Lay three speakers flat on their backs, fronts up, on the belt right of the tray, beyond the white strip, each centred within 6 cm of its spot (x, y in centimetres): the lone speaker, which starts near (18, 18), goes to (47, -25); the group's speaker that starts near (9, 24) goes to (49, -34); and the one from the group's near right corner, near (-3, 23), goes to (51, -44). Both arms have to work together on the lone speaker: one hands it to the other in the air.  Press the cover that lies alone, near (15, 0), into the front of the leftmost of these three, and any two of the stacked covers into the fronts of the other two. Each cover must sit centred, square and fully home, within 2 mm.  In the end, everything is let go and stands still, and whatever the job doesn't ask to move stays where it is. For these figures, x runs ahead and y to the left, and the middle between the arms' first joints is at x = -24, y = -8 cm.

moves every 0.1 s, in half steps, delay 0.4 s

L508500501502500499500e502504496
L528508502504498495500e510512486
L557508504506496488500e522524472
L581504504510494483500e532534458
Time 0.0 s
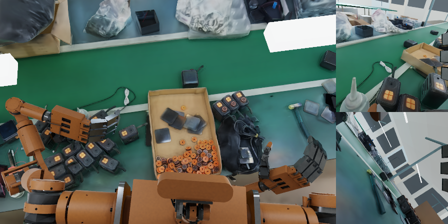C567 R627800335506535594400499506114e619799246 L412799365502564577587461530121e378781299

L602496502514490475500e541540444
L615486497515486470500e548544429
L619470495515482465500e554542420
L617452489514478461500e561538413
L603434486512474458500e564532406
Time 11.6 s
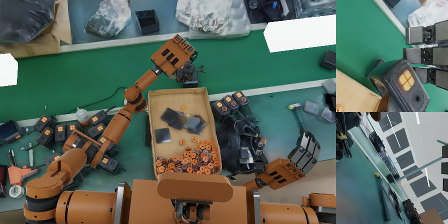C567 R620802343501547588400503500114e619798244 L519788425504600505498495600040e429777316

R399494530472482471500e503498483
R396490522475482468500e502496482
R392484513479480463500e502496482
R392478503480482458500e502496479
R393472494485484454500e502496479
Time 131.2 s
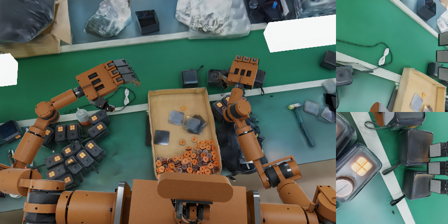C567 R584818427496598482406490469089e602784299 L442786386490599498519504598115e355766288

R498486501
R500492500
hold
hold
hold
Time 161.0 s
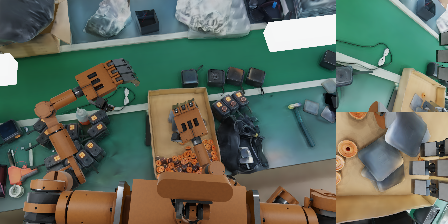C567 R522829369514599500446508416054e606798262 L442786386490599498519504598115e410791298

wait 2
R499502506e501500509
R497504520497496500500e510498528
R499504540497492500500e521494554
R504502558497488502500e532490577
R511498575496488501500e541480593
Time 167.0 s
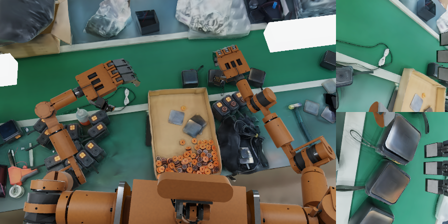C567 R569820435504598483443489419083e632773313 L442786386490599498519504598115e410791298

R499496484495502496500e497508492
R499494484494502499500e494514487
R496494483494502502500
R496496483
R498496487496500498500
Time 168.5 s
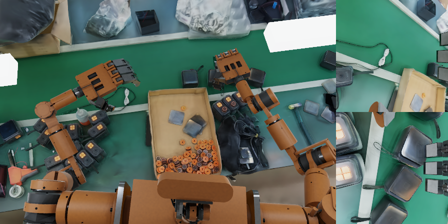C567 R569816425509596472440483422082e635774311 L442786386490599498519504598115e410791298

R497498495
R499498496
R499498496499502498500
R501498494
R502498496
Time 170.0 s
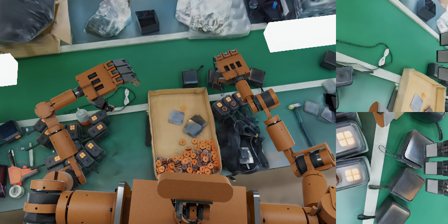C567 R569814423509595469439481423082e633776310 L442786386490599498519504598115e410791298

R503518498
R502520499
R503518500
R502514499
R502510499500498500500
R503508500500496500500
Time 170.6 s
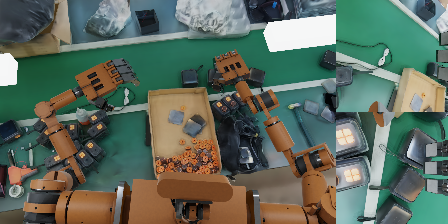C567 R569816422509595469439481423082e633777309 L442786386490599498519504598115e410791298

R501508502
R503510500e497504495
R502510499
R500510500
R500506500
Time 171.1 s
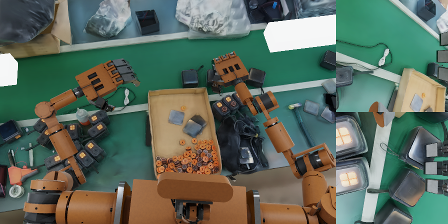C567 R568819422510595470441481422082e633777308 L442786386490599498519504598115e410791298

hold
R502490499
R502478499
R501480502
R500480500500498500507
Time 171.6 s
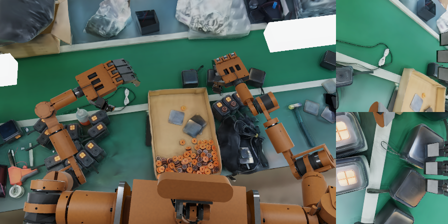C567 R569821423509595470441481422082e633778308 L442786386490599498519504598115e410791298

R500474500500498500507
R501470502e493502500
R500470500e490504500
R497472500
R500480500
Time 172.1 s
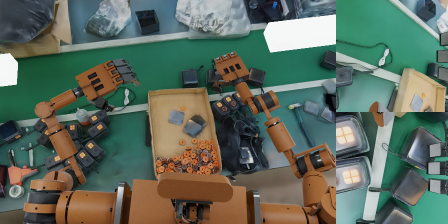C567 R569817422510595469441480422088e633777309 L442786386490599498519504598115e410791298

R500488500
R500492500
R500496500
hold
hold
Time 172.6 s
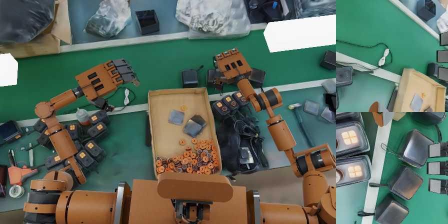C567 R569811422510594469441480421089e633776309 L442786386490599498519504598115e410791298

hold
R498492494502500499500e500502497
R492474474507498493500e502508489
R488454455512496486500e506514481
R493444449516498484500e507516478
R498444452515502487500e508514480
R501462467511502492500e505510487
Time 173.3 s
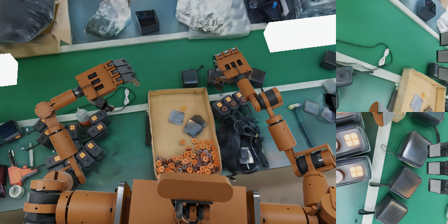C567 R568808421512595470441482421089e633776309 L442786386490599498519504598115e410791298

R502484486505500497500e503504493
R500496497
hold
hold
hold
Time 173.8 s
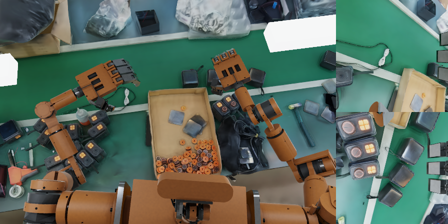C567 R566795410521596482441498419089e635779305 L442786386490599498519504598115e410791298

R490498492500498500500e502498503
R459490470502488499500e514488510
R427488438503474498500e531476520
R412502403499466496500e544464525
R415528369491462491500e552454529
R443556349485462489500e557448526
R473576343480464485500e558448520
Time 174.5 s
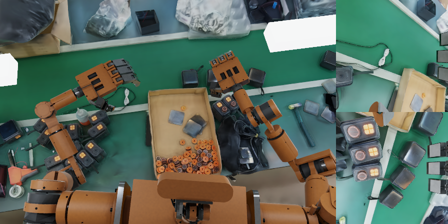C567 R562795405523596483446498416089e638777306 L442786386490599498519504598115e410791298

R500576354480472485500e549452517
R518566382481482487500e539460510
R521542429488488489500e523474506
R509514474495496496500e510490503
R502502496
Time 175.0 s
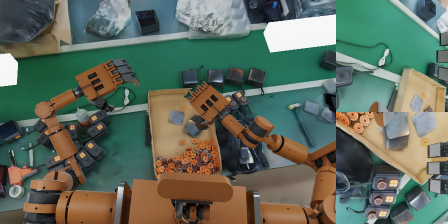C567 R544806368536592482477490403089e650766312 L442786386490599498519504598115e410791298

hold
hold
hold
hold
R499508498
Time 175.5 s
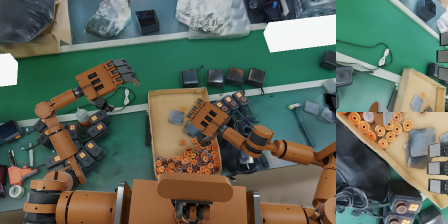C567 R547814355542588478482484403089e655762313 L442786386490599498519504598115e410791298

R500516497
R499522496e496540466
R500526493e495548457
R499524491
R499522496
R500522497e495534465
R500520497e491540460
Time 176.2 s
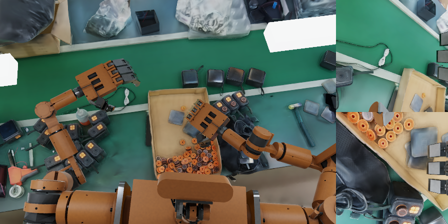C567 R547817355543588478483484403089e654766309 L442786386490599498519504598115e410791298

R498516497
R499508498
R500506500e493524473
R502504506500498500500e492524471
R500502507498496501500
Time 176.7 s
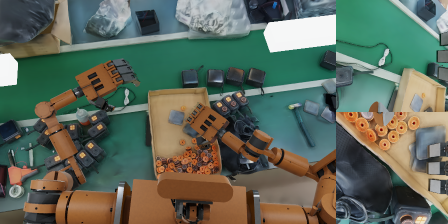C567 R548823354543588478482484403089e653774301 L442786386490599498519504598115e410791298

R500498514500494500500
R503500515500494500500e501504494
R503500518500494500500e499510488
R500502514497494502500
R501500516498494501500
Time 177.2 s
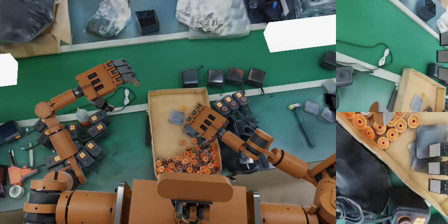C567 R547824355543588479485484402088e652777298 L442786386490599498519504598115e410791298

R504500517500494500500e502500499
R505500518500494500500e498506494
R500500514498494501500
R500498514500494503500
R500500514500494503500
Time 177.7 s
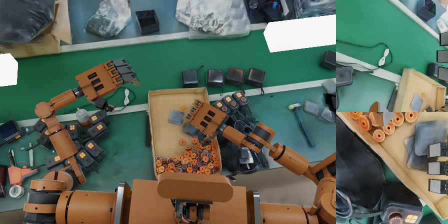C567 R548824360545588482491484402088e653776299 L442786386490599498519504598115e410791298

R501496509e490514490
R501490504e482526478
R498484497
R499474498
R500478500
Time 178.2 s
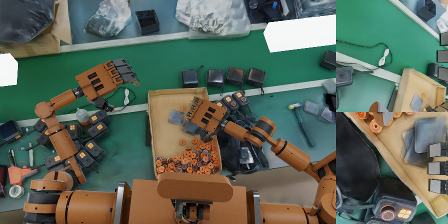C567 R549823364545588485496485401088e654774301 L442786386490599498519504598115e410791298

R501478502e487512495
R500474500e484512494
R498472497
R500476500
R500478500
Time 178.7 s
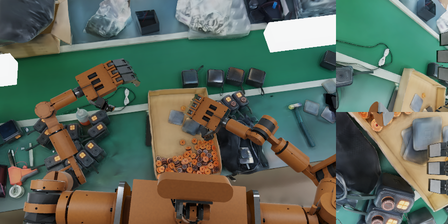C567 R550819365545588484496484401088e652776299 L442786386490599498519504598115e410791298

R500472500
R500474500
R500484500
R500492500
Re490506497
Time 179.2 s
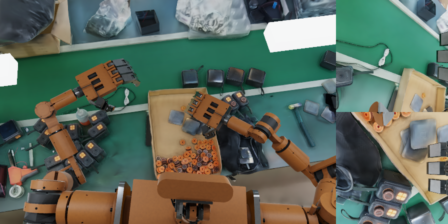C567 R550813365545588483496484401088e651777299 L442786386490599498519504598115e410791298

Re492508496
hold
hold
hold
hold
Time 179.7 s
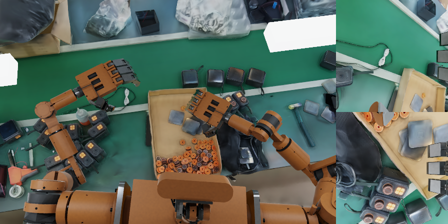C567 R550809365545588484496484401088e650777300 L442786386490599498519504598115e410791298

hold
R497504500504504499500
R493506500509510499500
R490508502513516498500
R486512500516520499500
R487512502519522499500
R488512501520522498500
R483512497518522497500
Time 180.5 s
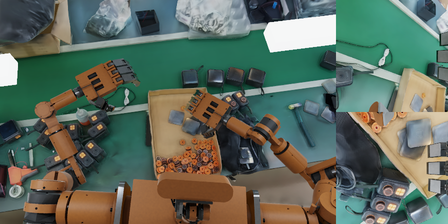C567 R549810365544589485491488401088e647780297 L442786386490599498519504598115e410791298

R484512499518522497500
R486512500520524498494
R484512499519524499494
R483512497517522500500
R486510498516518499500
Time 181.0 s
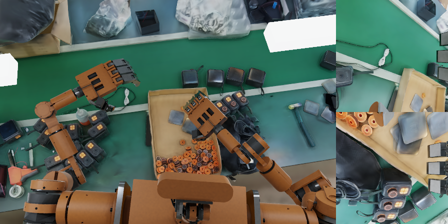C567 R545813365543590491471504404088e633792281 L442786386490599498519504598115e410791298

R492506499512512496500
R492504499510512498500
R491506501512514499500
R490506500512514499500
R494504499506508498500
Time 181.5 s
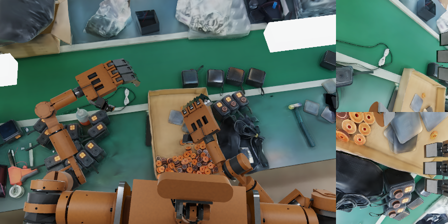C567 R540816364543590497454519413082e614798261 L442786386490599498519504598115e410791298

R497502500506508498495
R494504499509510499495
R494506499508510497500
R494504499509508499500
R497502500506508498500
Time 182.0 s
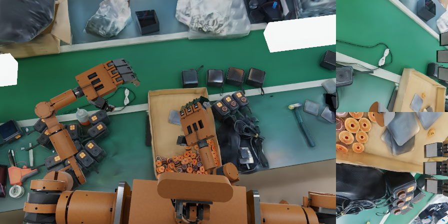C567 R538817363543590500445526420078e603798250 L442786386490599498519504598115e410791298

R498500501506508498500
R496502501507506500500e502502520
R498502501506506498500e504502524
R498502501503506498500
R496502501504506499500
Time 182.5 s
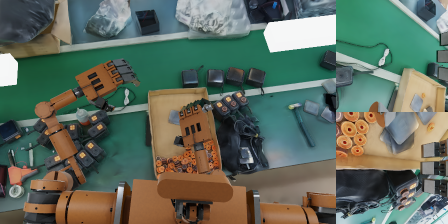C567 R537819363543590503439531427076e598797248 L442786386490599498519504598115e410791298

R496500501504506499500
R497500500504504499500
R497502500504504499500
hold
R498500501504504499500
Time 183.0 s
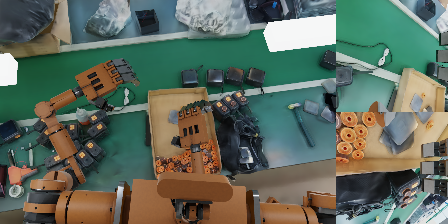C567 R536820363544590504436535432076e597797251 L442786386490599498519504598115e410791298

R498502501504506499500
R496502501504506499500
R496500501504506499500
hold
hold
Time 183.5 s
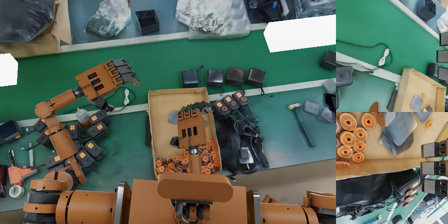C567 R535821363544589506433537435076e595797253 L442786386490599498519504598115e410791298

hold
hold
hold
R500510500
R500518503
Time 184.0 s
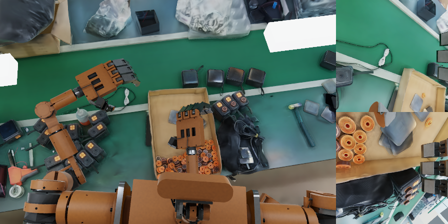C567 R534821363545589506432539438076e593796254 L442786386490599498519504598115e410791298

R501524504
R503526505
R502520503
R501516502
R501516502
R502514503e493498490
R501510504e492498489
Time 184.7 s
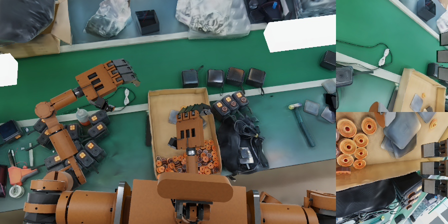C567 R534826364545589506431539438076e593796256 L442786386490599498519504598115e410791298

R503506508
R505502514498500501500
R505500518
R505500518498500501500
R505498518
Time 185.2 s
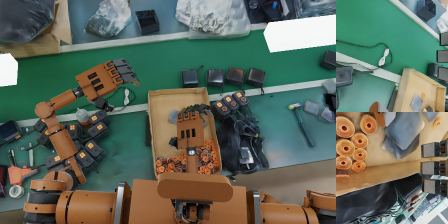C567 R535829365545589507431539439076e592796256 L442786386490599498519504598115e410791298

R505498518497500500500
R504498512
R500496507
R498486501
R498476497
